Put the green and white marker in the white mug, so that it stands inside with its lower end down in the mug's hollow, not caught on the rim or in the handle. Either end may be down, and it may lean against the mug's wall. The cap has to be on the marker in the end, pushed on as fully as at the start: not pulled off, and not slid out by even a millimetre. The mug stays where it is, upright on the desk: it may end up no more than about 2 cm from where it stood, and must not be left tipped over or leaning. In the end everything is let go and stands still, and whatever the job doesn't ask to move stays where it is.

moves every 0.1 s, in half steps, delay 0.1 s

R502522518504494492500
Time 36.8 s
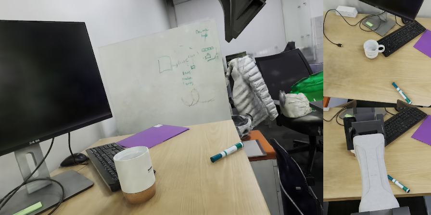C508 R542486378425565511514499599073

R506542534508490483500
R511580560512478471500
R515614577514470457500
R521636582514460452491
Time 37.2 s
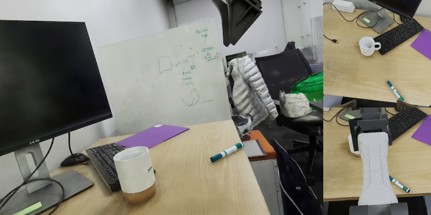C508 R543490385429569512511493599073

R525642577509454453491
R532642573505450458493
R537646569501448458500
R542646566497446463493
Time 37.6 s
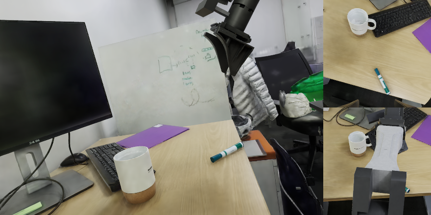C508 R545508401444582507492487599060

R542644563495446467500
R542638563493446476494
R541636562491446479495
R536618553492450488500
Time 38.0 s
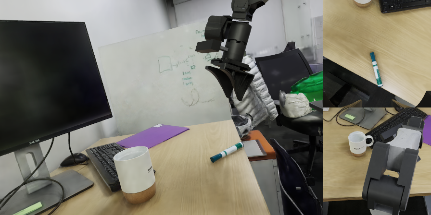C508 R551528414458591495469491595051

R526600545494456494500
R513568534496464501500
R506552527497470502500
R502534513498480504500
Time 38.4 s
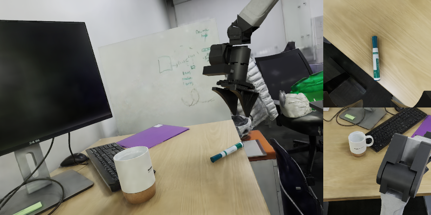C508 R556543422465592485452496588050

R501524504497488502500
R501518497496494501500
R504518495494496499500
R504518495494498499500
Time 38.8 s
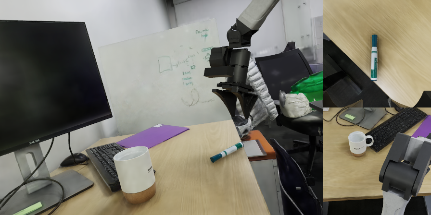C508 R555544424464592484447494585050

R504518495494498499500
R505516497
R503512498
R502506499
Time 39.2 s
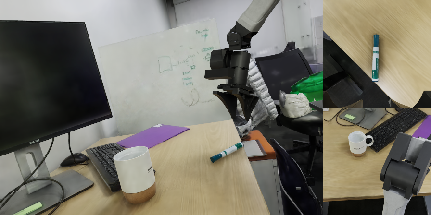C508 R556546424464592482446496584050

hold
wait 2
R495520496496502498500
R487538492492502498500
R480560484488504496500
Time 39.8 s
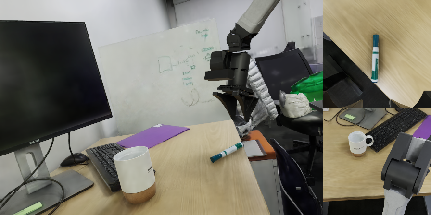C508 R555548424464591481446496584050

R471566481488504496500
R468562481492504498500
R464558476
R468546473
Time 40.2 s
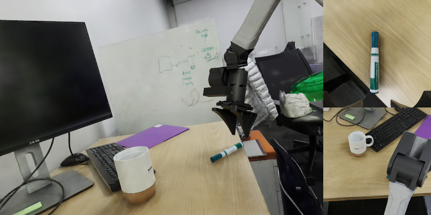C508 R552560423465591477448501585050

R477538472
R486528476
R488520479
R492512481
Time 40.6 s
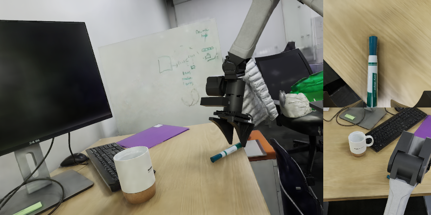C508 R549566421464591477448501585050

R495506482
R496504483
R497502485
R497502485
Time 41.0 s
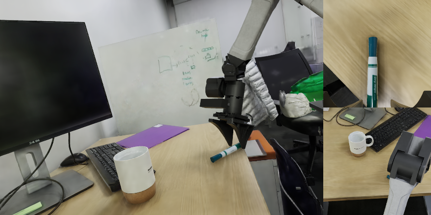C508 R548567421464590477448501585050

R497502485
R498502487
R502502492
R502502496
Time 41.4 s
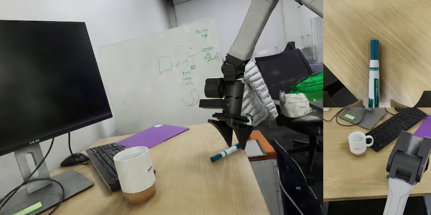C508 R547567419464590476448502585050

R503502498
R503502498
R503502498
R503502498
R503502498
R503502498
R503502498
R503502498
R503502498
R504502499500500500460
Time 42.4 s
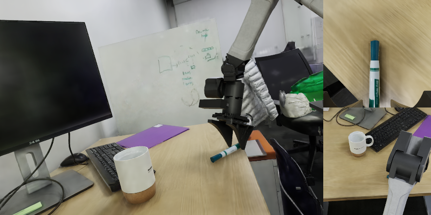C508 R547567419465590476448502585050

R503502501500500500460
R501500502500500500463
R499500503500500500484
R499500503500500500485
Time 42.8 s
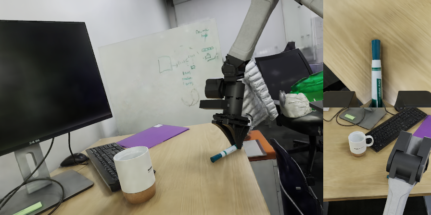C508 R548567419465591476448502585016

R499500503500500500484
hold
R485482503507494500490
R470464506513488498490
R442430507526476499490
R415400516541468504490
R388370527554460509490
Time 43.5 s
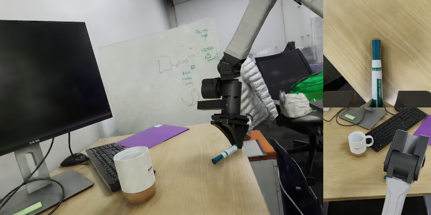C508 R546565415472593475442504581016

R376346530564456513490
R369330530570456515490
R371326523575456515490
R377328515577458514490
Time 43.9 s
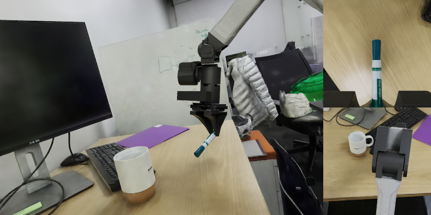C508 R529549414476597492424486563016

R382330507577460511490
R384332498577462511490
R386340492577462511490
R396364481578464505490
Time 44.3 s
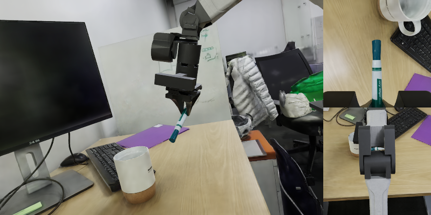C508 R509526410469593519413464535016

R407386473577466497490
R415404466578468491490
R417408459578470491490
R421418454578470491490
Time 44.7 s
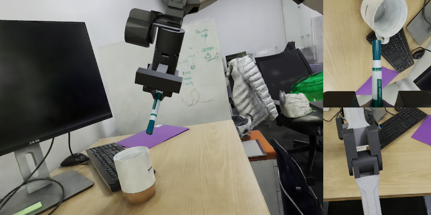C508 R493512401463582543409458501016

R425426449579472488490
R436444454572476488490
R446458459564480488490
R461466473551488490490
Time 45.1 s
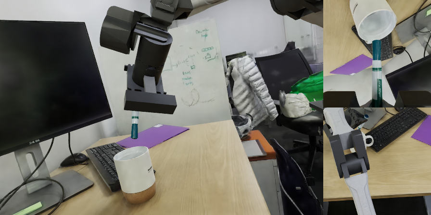C508 R481507390458566562409469472016

R471466481542492494490
R483464492528498498490
R490462499518500502490
R495462503511500505490
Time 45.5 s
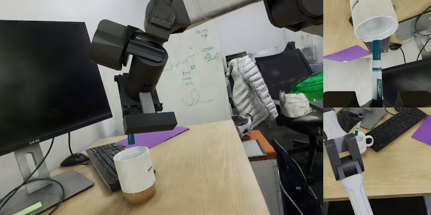C508 R477507386458557571409480462016

R497466502506500506490
R496470501504500507490
R497472502504500507490
R496474501504500507490
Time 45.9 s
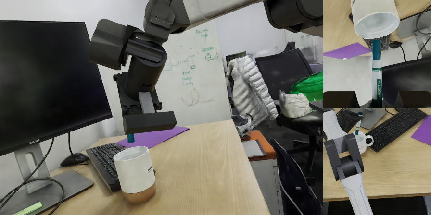C508 R476506387458555572409482462016

R498478501
R500482500
R500484500
R502486499
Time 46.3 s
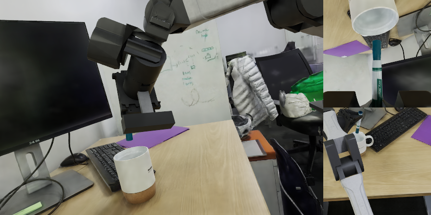C508 R476505387458553573410481461016

R502486499
R502488499
R502488499
R502488499
R502488499
R502490499
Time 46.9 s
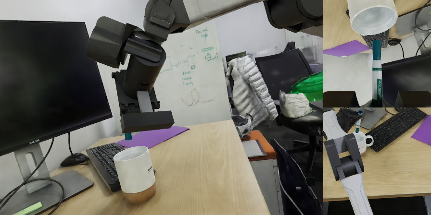C508 R476504387457553573410481461016

R502494499
hold
R502506499
R502506499
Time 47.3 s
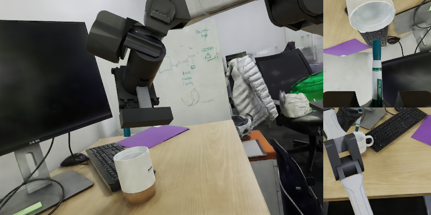C508 R476503387457552573410480461016

R500506500
R501506502
R501506502
R501506502
R500506500
R500504500
R500504500
R500504500
R500504500
R499522498
R496540498
R494564494
R494580492
R496598491
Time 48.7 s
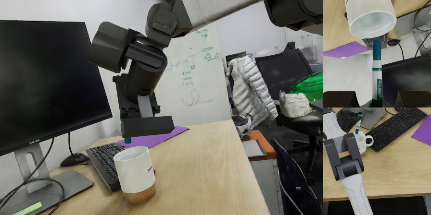C508 R475508386456552573410479461016

R496614491
R496620491500502493490
R497632492501502490490
R501632494501502490490
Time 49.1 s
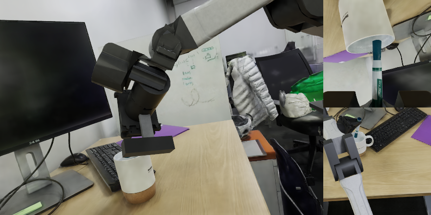C508 R474517385454551573411476461016

R504620495501502490490
R505596497502502492490
R503580498500502493490
R503566498500502493490
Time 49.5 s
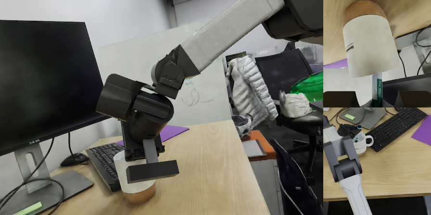C508 R473527384455552573411477461016

R504560499501502494490
R503554498501500494490
R502548499501500494490
R504550499502500492490
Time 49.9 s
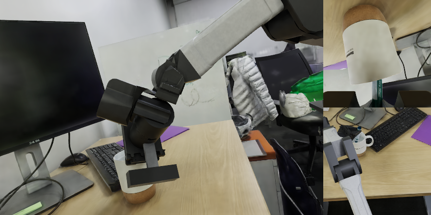C508 R473529384455552573411476462016

R504550499502500492490
R504546499502500492490
R504530499
R502510499
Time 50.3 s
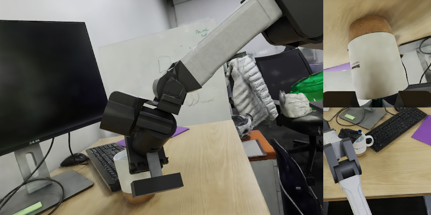C508 R474535384457553573410480461016

hold
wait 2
R498496501499500503519
R498494501499500503519
R497470499499500506532
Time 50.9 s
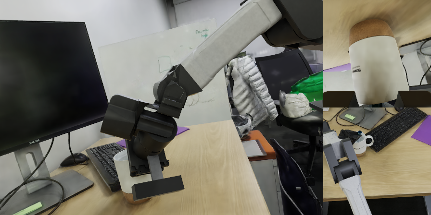C508 R474535384457553573410480461026

R496446501498500508513
R505424482497500514521
R513400465498500518512
R519382453497500521519
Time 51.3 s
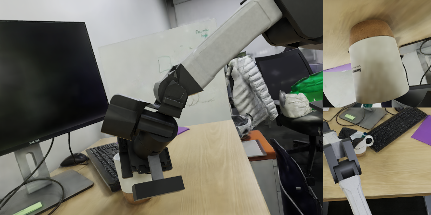C508 R475535383457553573410480461059

R522372449498502526510
R520386465497502524506
R518408481496504519500
R513434498497504514500
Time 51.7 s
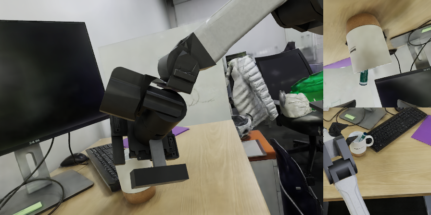C508 R477524374452550572412473460074

R511448505498504511500
R506452506498504508500
R503448505498502508500
R501446504498502511500
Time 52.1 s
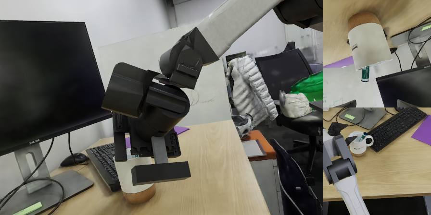C508 R479523374452550572412473461074

R498444504498502511500
R499450503498502511500
R499462503498502508500
R499480503
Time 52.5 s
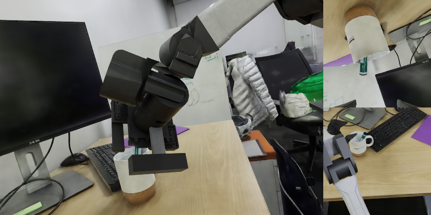C508 R479518374451549572413469462074

R499496503
R498504501
R498504501
hold
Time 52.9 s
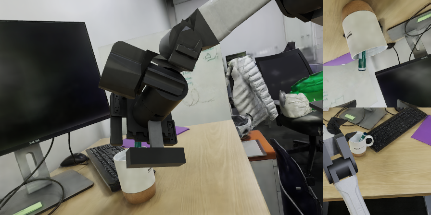C508 R479516374451548572413468462074

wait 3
R498504501
R498504501
R498506501
R498506501
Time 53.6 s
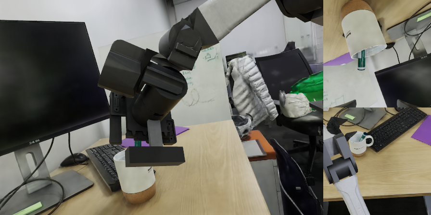C508 R479515374450548572413467462074

R500508500
R500508500
R500508500
R500508500
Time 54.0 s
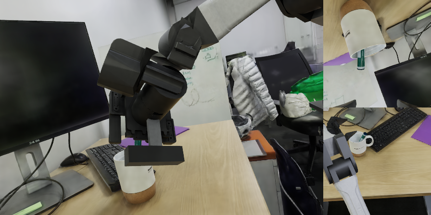C508 R479515374450548572413467462074

R500508500
R500508500
R500508500
R500508500
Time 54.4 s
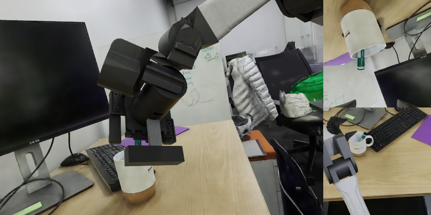C508 R479515374450548572413467462074

R500508500
R500508500
R500508500
R500508500
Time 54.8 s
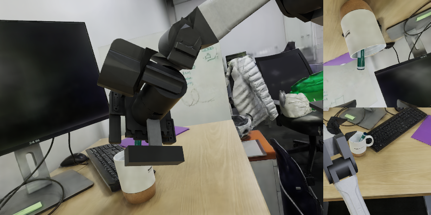C508 R479515374450548572413467462074

R500508500
done
